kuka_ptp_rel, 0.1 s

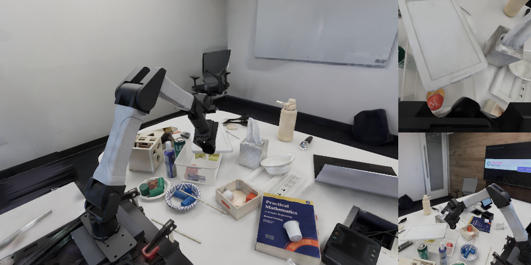R joints 11 126 89 -19 0 -16, 500 82 183, 55 10 -83, 40 -90 16, 46. Camera -105 -469 663, 63 63 -44, 69 -72 -4

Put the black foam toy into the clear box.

PTP_REL {A1 -0.04, A2 0.04, A3 0.00, A4 0.13, A5 0.00, A6 -0.02}
GRIP(34.9)
